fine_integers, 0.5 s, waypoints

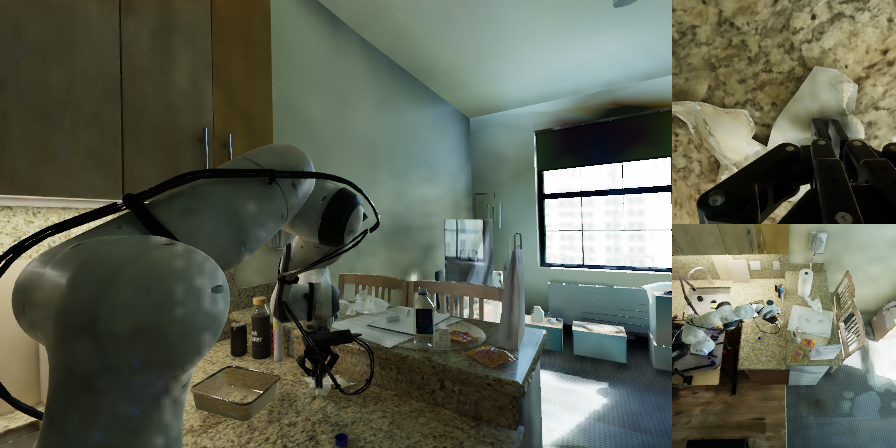R 635 285 29, 2 2 -100, -83 56 -1, 8. Camera -120 -338 490, 81 59 1, 59 -81 -2
63455,28455,2929,-14612,27491,95,832

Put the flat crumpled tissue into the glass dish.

62778,28189,7726,-14546,27810,-36,0
